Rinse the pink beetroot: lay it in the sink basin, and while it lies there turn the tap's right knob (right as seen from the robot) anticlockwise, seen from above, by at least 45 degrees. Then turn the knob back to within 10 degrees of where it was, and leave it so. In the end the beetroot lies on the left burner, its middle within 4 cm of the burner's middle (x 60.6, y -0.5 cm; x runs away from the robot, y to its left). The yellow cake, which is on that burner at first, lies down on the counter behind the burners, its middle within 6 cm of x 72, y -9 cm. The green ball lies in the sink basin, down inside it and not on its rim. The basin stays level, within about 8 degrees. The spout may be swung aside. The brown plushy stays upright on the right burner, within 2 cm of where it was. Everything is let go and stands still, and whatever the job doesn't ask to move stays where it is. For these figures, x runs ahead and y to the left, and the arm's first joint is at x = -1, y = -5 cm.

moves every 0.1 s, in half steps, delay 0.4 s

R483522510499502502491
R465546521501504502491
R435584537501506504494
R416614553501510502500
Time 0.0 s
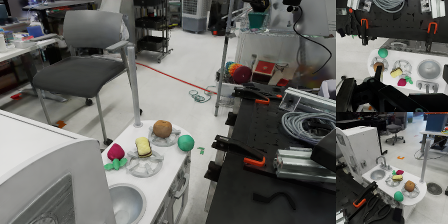C533 R547511346502597525467524409087e660416318

R401636563503512503500
R392648563501514502500
R385654558499516504500
R377652552496518505500
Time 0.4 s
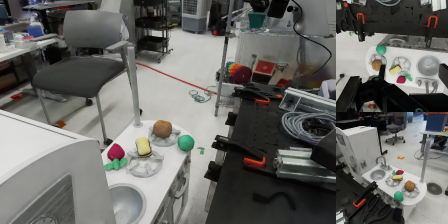C533 R538521351497596526463524410078e647411320

R370650548493520508500
R364652546492522512500
R361654547492524514500
R361656549491526516500
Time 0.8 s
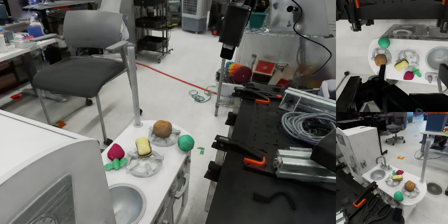C533 R528539360497595531458526413078e622406328

R361660556493526517500
R362660558495526517500
R364660559499524516500
R364658559501524517500
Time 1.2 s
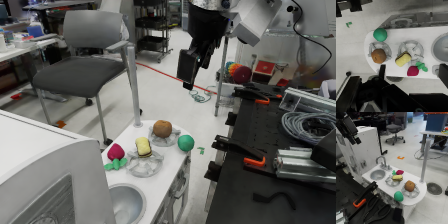C533 R512558368493595531448523418078e593412350

R364656561503522518500
R363654562503520518500
R363654564504518516500
R362654566504516516500
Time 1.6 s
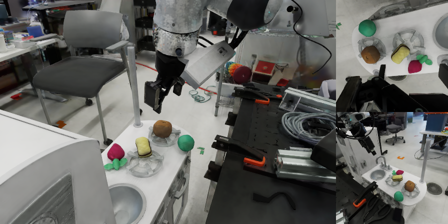C533 R496580376491595530436517425078e573429366

R362656568504514516500
R361656570504512516500
R371646565504510514500
R378636561503508511500
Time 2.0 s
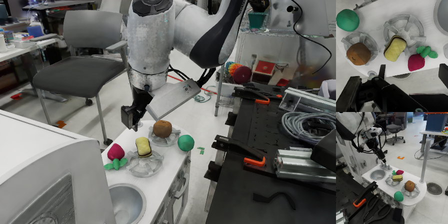C533 R480601385489594532428514432078e559450372

R401608548504506509500
R417582541504504507500
R442550529505502504500
R459524519
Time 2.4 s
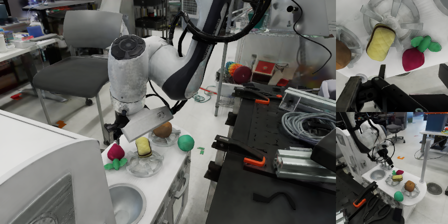C533 R465621393486593533423510437078e551474374

R471508514
R480500511
R485498508
R490500507
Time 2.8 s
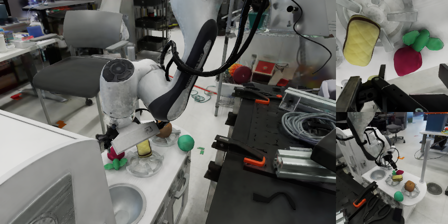C533 R458631397483593533422508438078e549489373

R493500504
R495502503
hold
hold
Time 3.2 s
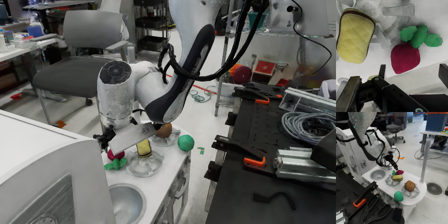C533 R455631398483592534422508438078e549492373

hold
hold
hold
hold
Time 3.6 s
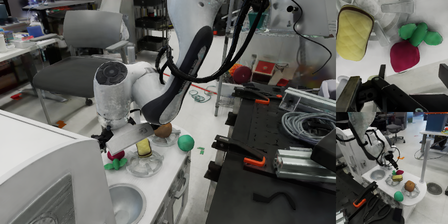C533 R455631398484592535422510439078e549493372

R497520512501508504500
R489542524504516509500
R484566533504516509500
R481584538504514509500
R480580534504508507500
R477570529505504506500
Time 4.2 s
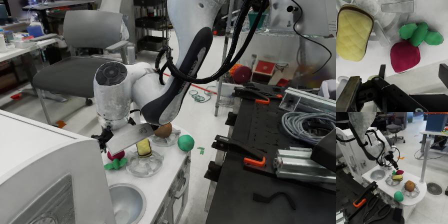C533 R454632399484592536420509440078e549496372

R477550522505500506500
R477534516505500506500
R478518510
R481508507
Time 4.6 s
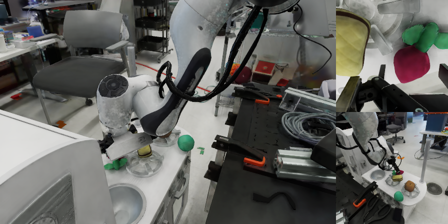C533 R454643404484592536417508445078e551508370

R484502504501500502460
R487500501501500502460
R490498499502500501460
R492498498502500501460
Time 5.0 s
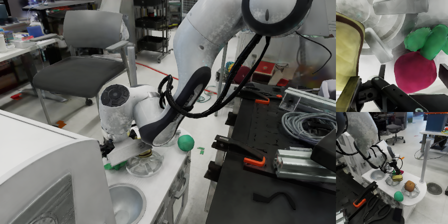C533 R453648405483591537417507445078e554517368

R495500496500500500460
R499504496500500500460
R506508495500500500460
R509512496501500498460
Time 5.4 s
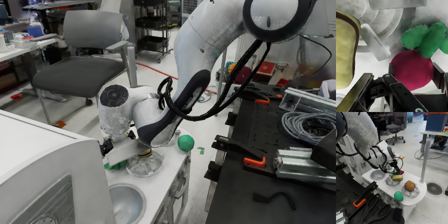C533 R451647406482591538416507445052e554519367

R512514495
R509510496
R509510496
R507508498
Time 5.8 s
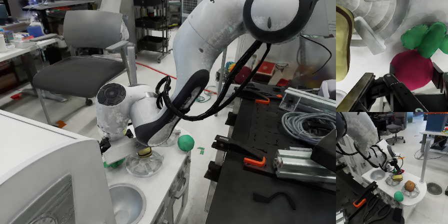C533 R450646406482591538416506445052e554519366

R507482496
R506458495
R502422494
R498386493
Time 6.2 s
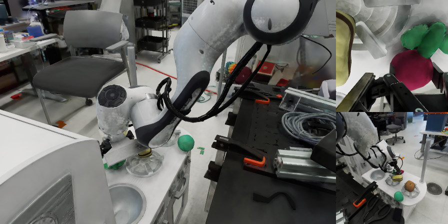C533 R451647405482591538417507445052e554519366

R497366495
R501356498e465312521
R508382502e475346516
R515414504
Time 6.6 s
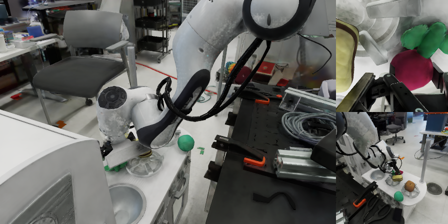C533 R452646403484591538416508446052e552514367

R518442503
R516458503
R508464502496500505490
R506466502
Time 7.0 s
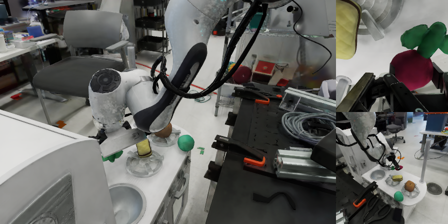C533 R450633403484590540417509445052e549501368

R505472497
R507482492
R507494490
R507504490
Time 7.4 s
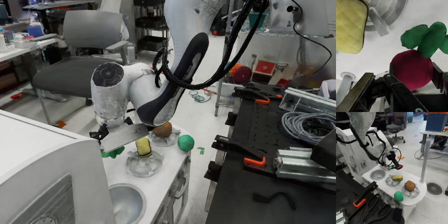C533 R451630404482590539417507445052e548495369

R504508493
R501508498
R496506501
R493502502
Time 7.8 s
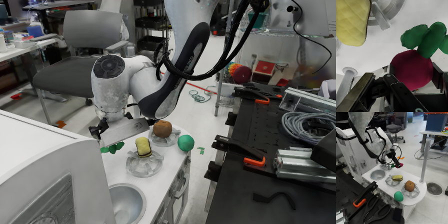C533 R452626403482591539417507445052e548491370

R493502502
R493502502
R493502502
R493502502
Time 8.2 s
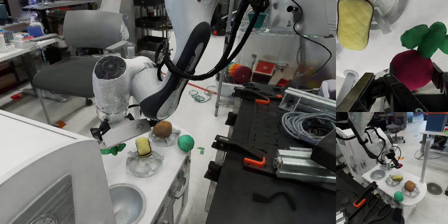C533 R453627403483591538417507445052e548490370

R493502502
R493502502
R495504503
R496506501
R498506499
R498506499
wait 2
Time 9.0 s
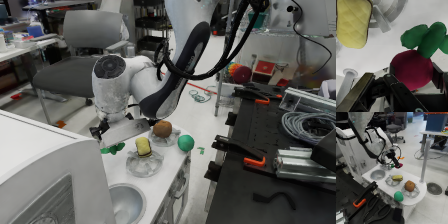C533 R452627403482591538417507445052e548491370

hold
hold
hold
hold
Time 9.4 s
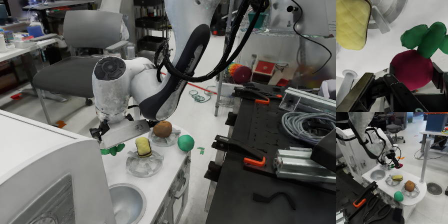C533 R452628403482591538417507445052e548491369

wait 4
R509494476499490498490
R515490448497478497490
R524490415493460496490
R537486392492446493490
R542484389490438491490
R545482394491434489490
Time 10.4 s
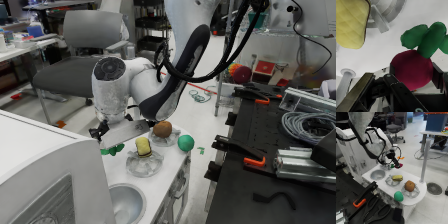C533 R451628399479591537421506439052e548491369

R544484405491432489490
R543486415491430489490
R541494422490430491490
R538500426488430490490
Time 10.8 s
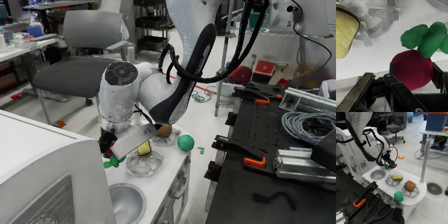C533 R453629386472592527440505420052e548488370

R536510427488430490490
R532518426488428492490
R528538425486430492490
R525552422486432492490
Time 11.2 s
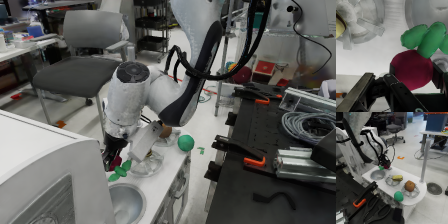C533 R456630373470594513473504404052e549487373

R522578425486432492490
R514598429488434490490
R503610447488444492490e520630483
R493616460490454493490e514632458
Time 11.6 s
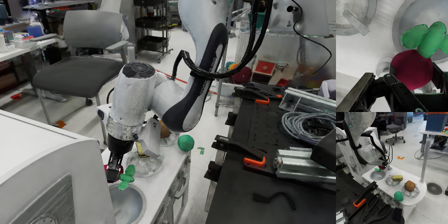C533 R459633363471596497512501401052e553492379

R489604474493472496490
R487588482497486497490
R487568486
R487552488
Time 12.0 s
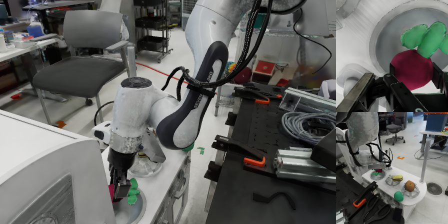C533 R461645355478596484543494410052e557505381

R488532490
R487516494
R490508497
R496506499
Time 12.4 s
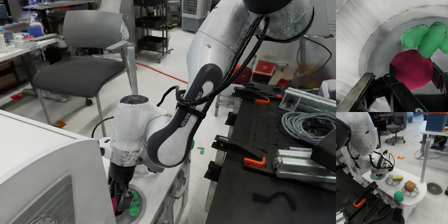C533 R461656353480596479548491413052e558516376

R500508500
R501508498
R499506496
R497502495
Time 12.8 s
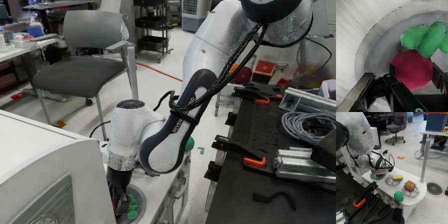C533 R459657353480596480548492413052e556518372

hold
hold
hold
R501498502
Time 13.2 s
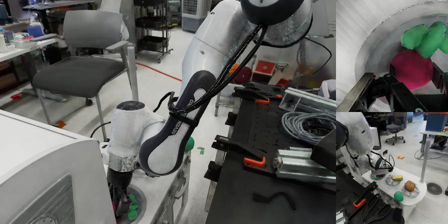C533 R459658353480596481548492413052e556518371

hold
hold
hold
hold
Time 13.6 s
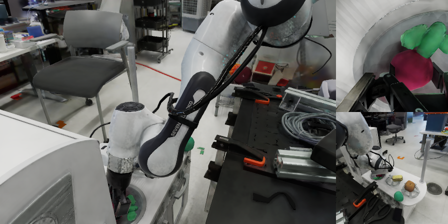C533 R459658353480596481548493413052e555518370

hold
hold
R502498501500500500520
R502498499500500500520
R502498499500500500520
R502498499500500500513
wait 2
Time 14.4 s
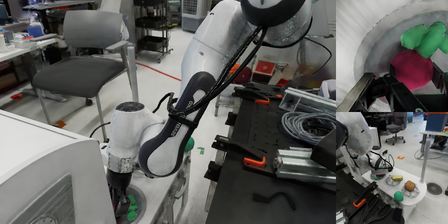C533 R459658353480596481548493413059e555518370

R504500499
hold
hold
hold
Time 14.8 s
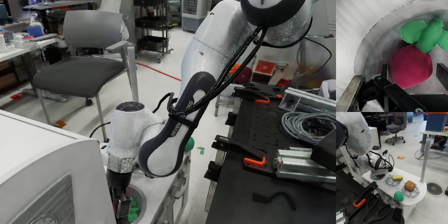C533 R459658353480596481548493413072e555518370

hold
hold
R510472503
R518446503
R520412516498516499467
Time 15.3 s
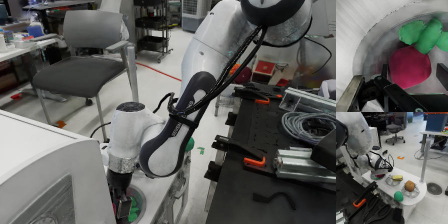C533 R459658353480596481548493413072e555518371

R521388529496530501467
R513390541494546500470
R508400544492556500480e482378513
R501420540489562501490e479400494
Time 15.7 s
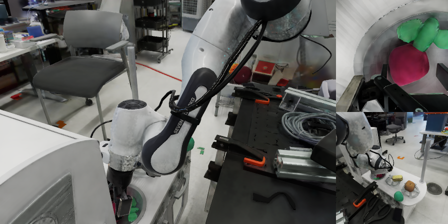C533 R460654353478596481545493411069e555512373

R493434531487566501500
R484444527489568503500
R474448524489568503500
R467450528491562504500
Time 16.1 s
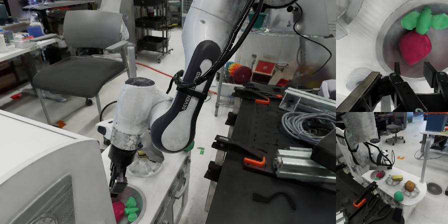C533 R459639362471594484520490402039e553498377

R462450531491556502500
R463458527493542502500
R467468520494530500500
R480482505496516501500
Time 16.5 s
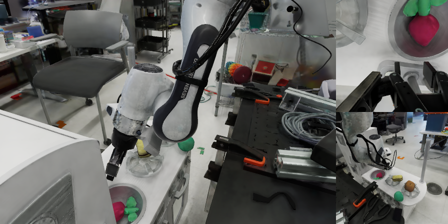C533 R457631369464593490484484403039e550489375

R488496492498508499500
R494504484
R496506478
R494506477
